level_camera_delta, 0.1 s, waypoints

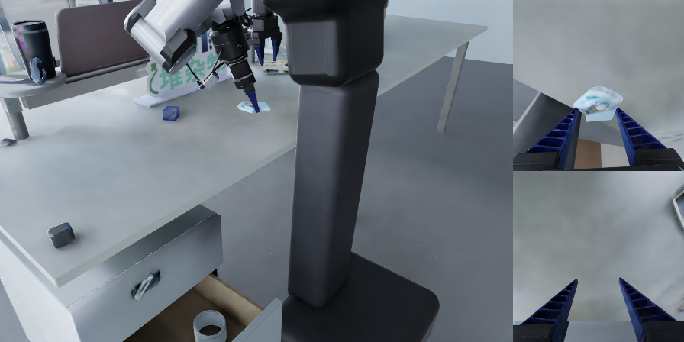R 41 382 1398, 0 100 1, 61 -1 79, 71. L -5 419 1067, 29 96 5, -15 -1 99, 63. Camera 754, 0 51 86, 100 0 0

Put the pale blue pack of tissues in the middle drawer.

R500500500500500500501 L466492468500495502460
